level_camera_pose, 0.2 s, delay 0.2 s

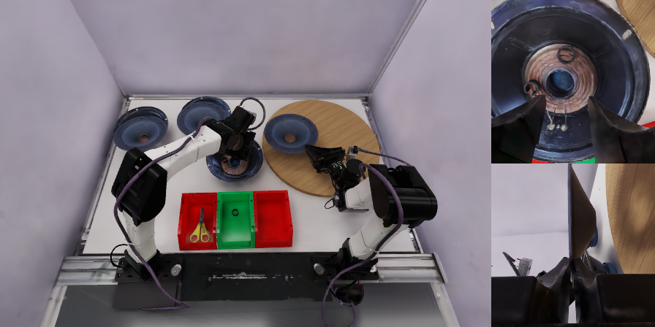R 230 726 496, -36 10 93, 6 99 -9, 2. L -26 746 486, 16 85 50, 94 2 -34, 45. Camera 856, 0 86 51, 100 0 0
R557681374464510593506599491002 L494687371516585550594502466045

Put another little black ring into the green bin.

R557681374464510593505600492000 L496691380525581554591500459045
